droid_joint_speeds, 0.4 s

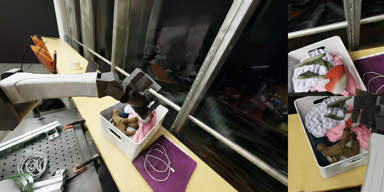R joints -17 129 136 -41 -26 -3, 580 -107 261, 84 19 -51, 10 -98 -19, 74. Camera 300 -398 566, 59 65 -49, 80 -56 21

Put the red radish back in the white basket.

[-0.13, -0.22, 0.01, -0.56, -0.10, -0.52, 0.00]
